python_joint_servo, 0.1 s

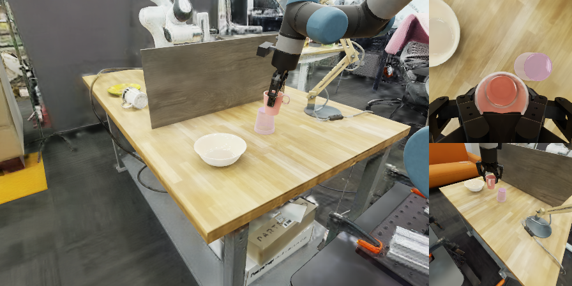R joints -202 -73 117 -140 -82 -51, 557 -42 149, 16 9 -98, 50 -87 0, 55. Camera 26 574 441, 71 -51 -49, -59 -81 -2
arm.servo_j([-3.524, -1.278, 2.044, -2.451, -1.433, -0.896])
arm.gripper.move(0.055)

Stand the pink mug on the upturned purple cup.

arm.servo_j([-3.528, -1.255, 2.014, -2.438, -1.433, -0.900])
arm.gripper.move(0.015)
